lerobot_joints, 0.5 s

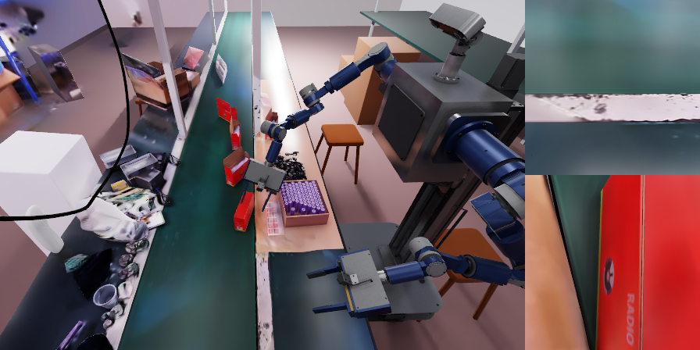R joints -40 87 35 -59 44 58 -39, 554 -9 94, 37 42 -83, 93 -23 30, 84. L joints -43 -90 108 -144 32 33 -21, 386 394 177, 92 0 -38, 1 -100 1, 86. Camera 542 711 887, -3 -75 -66, -100 3 0
{"right_j1.pos": -39.7, "right_j2.pos": 87.3, "right_j3.pos": 34.8, "right_j4.pos": -59.2, "right_j5.pos": 44.2, "right_j6.pos": 57.9, "right_j7.pos": -38.8, "right_grip.pos": 98, "left_j1.pos": -43.3, "left_j2.pos": -89.7, "left_j3.pos": 108.3, "left_j4.pos": -144.2, "left_j5.pos": 31.7, "left_j6.pos": 33.1, "left_j7.pos": -20.9, "left_grip.pos": 100}

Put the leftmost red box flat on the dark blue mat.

{"right_j1.pos": -39.5, "right_j2.pos": 90.7, "right_j3.pos": 39.7, "right_j4.pos": -43.4, "right_j5.pos": 47.5, "right_j6.pos": 50.8, "right_j7.pos": -52.0, "right_grip.pos": 86, "left_j1.pos": -43.3, "left_j2.pos": -89.7, "left_j3.pos": 108.3, "left_j4.pos": -144.2, "left_j5.pos": 31.7, "left_j6.pos": 33.1, "left_j7.pos": -20.9, "left_grip.pos": 100}
